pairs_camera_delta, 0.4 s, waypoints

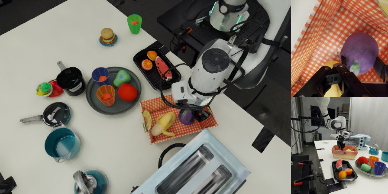R 169 72 793, -2 48 88, 75 59 -31, 49. Camera 811, 0 -46 -89

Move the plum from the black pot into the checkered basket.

position x=+1 y=-1 z=-2 rotation rx=+0.0 ry=+0.2 rz=+0.4 grip=+25
